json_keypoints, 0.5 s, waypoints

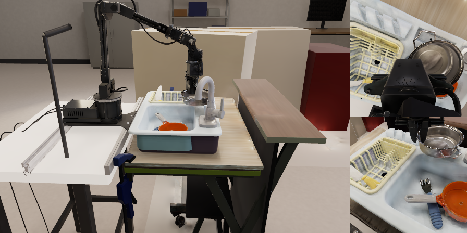R 293 -4 144, 1 0 -100, 34 -94 1, 10. Camera 261 -900 421, -2 92 -39, 100 2 -1
{"arm": {"points": [291.5, -3.5, 263.7, 287.4, 10.3, 143.6, 297.8, -18.1, 143.8]}}

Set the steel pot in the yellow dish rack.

{"arm": {"points": [269.7, 163.3, 259.3, 266.5, 170.2, 139.1, 272.5, 151.2, 139.5]}}
